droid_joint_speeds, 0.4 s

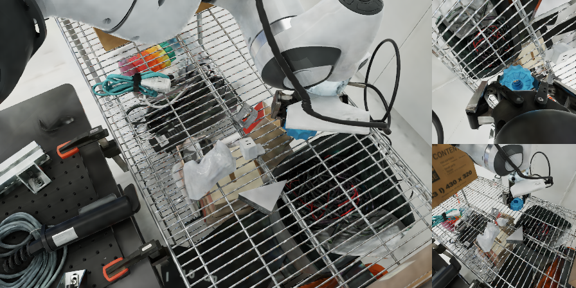R joints 12 65 -19 -69 21 131 -68, 747 -17 39, -1 -4 -100, -86 51 -1, 82. Camera 425 -248 703, 18 37 -91, 90 -44 0

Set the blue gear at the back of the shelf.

[0.00, 0.06, 0.00, 0.03, 0.01, 0.03, -0.01, 0.53]
